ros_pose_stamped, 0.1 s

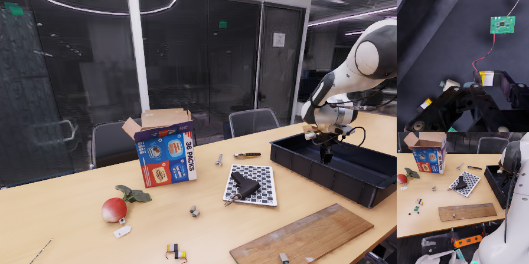R 528 -426 52, -2 -1 -100, 61 -79 -1, 30. Camera 106 480 506, 83 -46 -32, -49 -87 -2
pose: {position: {x: 0.5280, y: -0.4255, z: 0.0518}, orientation: {x: -0.946, y: -0.324, z: 0.013, w: 0.001}}
gripper: {position: 0.0295}

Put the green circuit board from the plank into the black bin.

pose: {position: {x: 0.5311, y: -0.4294, z: 0.0358}, orientation: {x: -0.947, y: -0.320, z: 0.004, w: 0.002}}
gripper: {position: 0.0005}
